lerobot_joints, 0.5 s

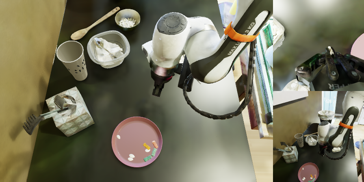R joints 19 27 -1 -134 2 162 28, 486 162 82, 1 2 -100, 22 98 2, 10. Camera 537 537 817, 4 -45 -89, -100 -8 0
{"j1.pos": 19.4, "j2.pos": 27.0, "j3.pos": -1.1, "j4.pos": -133.9, "j5.pos": 2.2, "j6.pos": 162.1, "j7.pos": 28.3, "grip.pos": 11}

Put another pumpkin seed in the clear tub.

{"j1.pos": 11.8, "j2.pos": 17.7, "j3.pos": -1.2, "j4.pos": -145.0, "j5.pos": 3.0, "j6.pos": 164.3, "j7.pos": 19.2, "grip.pos": 0}
